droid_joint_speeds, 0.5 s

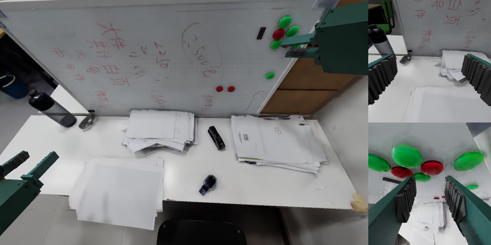R joints -65 76 101 -96 40 69 28, 657 -209 398, 70 54 -47, 1 -67 -75, 36. L joints 117 99 -91 -120 26 27 -24, 354 466 285, 92 0 -39, 1 -100 3, 80. Camera 257 55 634, 53 7 -85, 5 -100 -4

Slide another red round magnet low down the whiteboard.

[0.00, 0.00, 0.00, 0.03, 0.00, -0.02, -0.02, 0.55, 0.00, 0.00, 0.00, 0.00, 0.00, 0.00, 0.00, 0.00]
